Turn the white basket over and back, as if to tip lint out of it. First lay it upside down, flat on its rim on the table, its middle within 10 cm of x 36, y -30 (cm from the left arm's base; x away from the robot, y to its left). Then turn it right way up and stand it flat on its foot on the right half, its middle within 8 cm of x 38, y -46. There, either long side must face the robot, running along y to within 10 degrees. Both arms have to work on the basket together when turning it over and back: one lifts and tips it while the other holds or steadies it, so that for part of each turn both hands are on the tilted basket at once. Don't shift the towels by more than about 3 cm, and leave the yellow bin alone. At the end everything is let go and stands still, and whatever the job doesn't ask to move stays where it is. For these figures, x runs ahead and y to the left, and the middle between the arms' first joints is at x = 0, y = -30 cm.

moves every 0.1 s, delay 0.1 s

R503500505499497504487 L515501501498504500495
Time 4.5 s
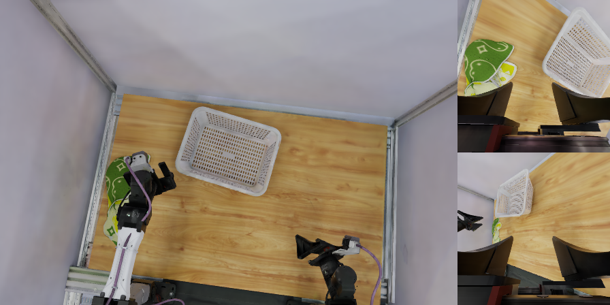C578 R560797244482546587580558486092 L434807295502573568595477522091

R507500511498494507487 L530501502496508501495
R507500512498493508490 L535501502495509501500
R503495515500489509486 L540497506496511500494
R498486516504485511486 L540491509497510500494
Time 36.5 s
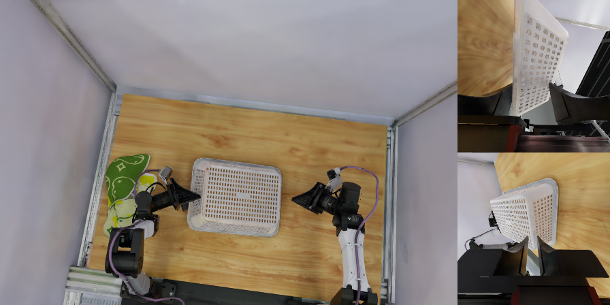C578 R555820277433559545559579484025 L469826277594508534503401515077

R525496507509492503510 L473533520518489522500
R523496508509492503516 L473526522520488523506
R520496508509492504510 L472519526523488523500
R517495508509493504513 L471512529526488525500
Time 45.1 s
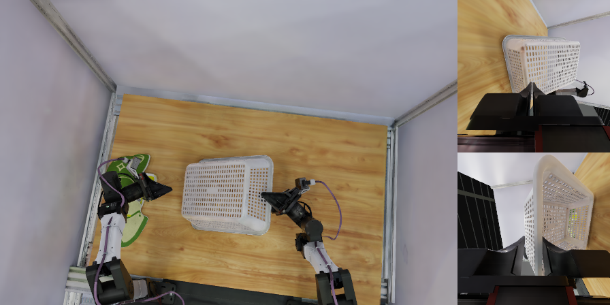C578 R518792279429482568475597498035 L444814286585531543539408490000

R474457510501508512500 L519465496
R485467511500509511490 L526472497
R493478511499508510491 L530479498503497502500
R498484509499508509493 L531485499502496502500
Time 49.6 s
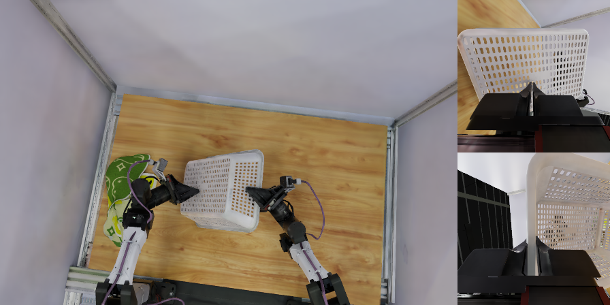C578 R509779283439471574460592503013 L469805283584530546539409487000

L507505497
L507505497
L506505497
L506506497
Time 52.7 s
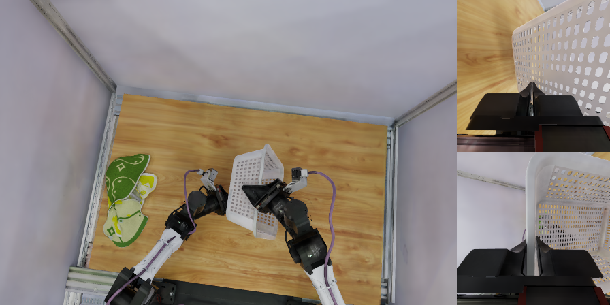C578 R507756280447541574553584492015 L509813272584538539544411492000

R517546501492499469490 L484486518507496494500
R521550502492500469490 L464482521507496494500
R527553503491501469489 L453478522508497494500
R535557502491502467489 L446473525510496494500
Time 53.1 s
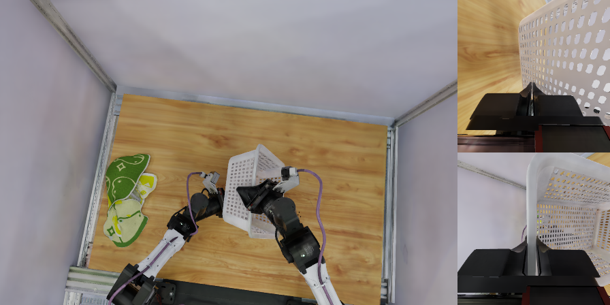C578 R503758280450548572564576494012 L505816272584538538543410495000

R539554502491503470489 L458474522511497495500
R540553502491503469490 L459479518510499497500
R539553501491502469490 L457484516509499498500
R539554501491502468490 L448487516508499499500
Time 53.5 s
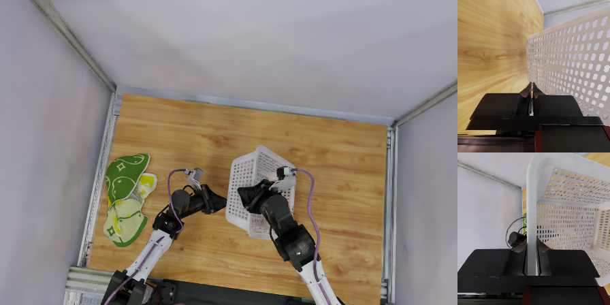C578 R505764280459555572575566492012 L492812275585534540539408494000

R538552500491502470490 L454488516508498500500
R539556499490502467490 L455488513508499500500
R539558499490502465490 L454489511508500500500
R539558499490502464490 L453490510508499501500
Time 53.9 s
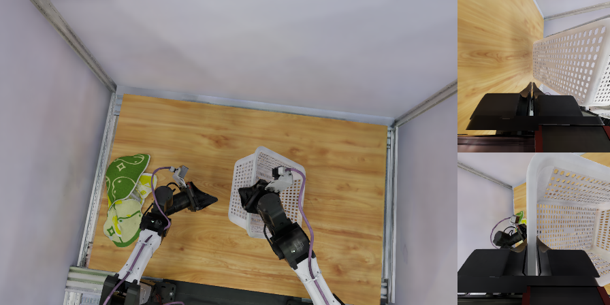C578 R505769280466561572581557490012 L482811276585533540539408493000

R540567499489502460490 L450491509507496503500
R542573498488502456490 L453492502506495505500
R544563498489502461490 L465493501506496504500
R545566497489501459490 L464496498505494505500
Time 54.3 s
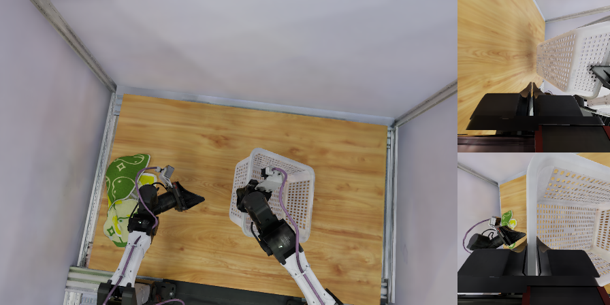C578 R503780281478568570590541488012 L471810276583534544540409494000

R548568497489502458490 L462499495504493506500
R549560496489502461490 L466500498504493505500
R549556495488501465490 L474496503505495504500
R550551494487501469490 L483496505506497503500
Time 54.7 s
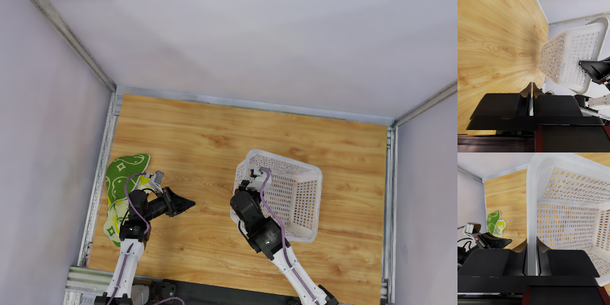C578 R502786281488570571595530488012 L464811273580537547543410497000

R552559493487501465490 L478498502505496504500
R551556493487501466490 L478497504505495504500
R550554492487501467490 L480495505506495504500
R548560493487501464490 L477495503506494504500
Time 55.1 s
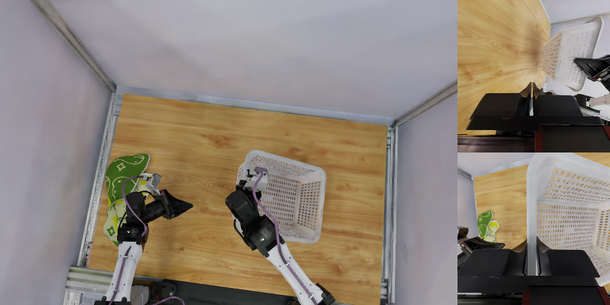C578 R503792281494571570597522486012 L462811271579539547545411498000

R549554492488501466490 L479497504505495504500
R550558493487500464490 L476498503505494505500
R548566493486500462490 L478497505505493505500
R550557494487500465490 L480497506505494505500
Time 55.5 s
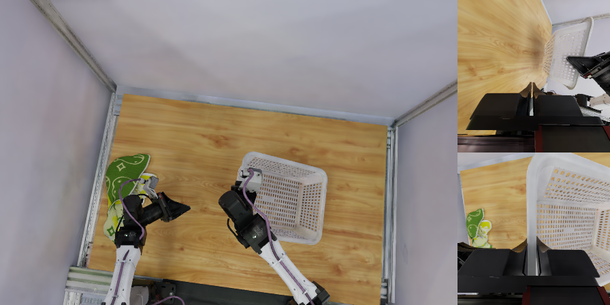C578 R502799282500573569598514485012 L460812268578540548546411499000

R551550493488500467490 L482497508505494504500
R551554491488500465490 L480498509505493505500
R551560492488501462490 L478499508504491506500
R551557492488501463490 L479498509505491506500
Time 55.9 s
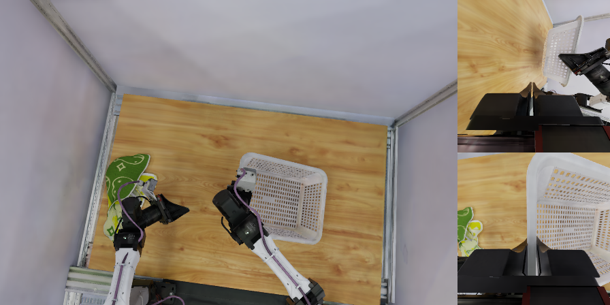C578 R501805282505573569598508485012 L459812267577541548547412500000

R552552491487500465490 L481497510505492506500
R556541490487500468490 L482498512505493505500
R556543491489501469490 L483499513504493505500
R553555492489501468490 L483498513505494505500
